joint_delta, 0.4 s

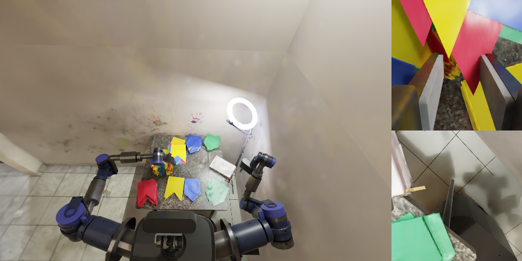R joints 122 -82 -56 -109 -13 139 18, 418 -477 178, 2 0 -100, -71 -70 -1, 90. L joints 18 66 -9 -95 -62 83 -62, 519 132 173, 22 -11 -97, -40 -91 1, 25. Camera -96 -66 1356, 63 -1 -78, 1 -100 2

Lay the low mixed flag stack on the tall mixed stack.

L538300468380474452670475
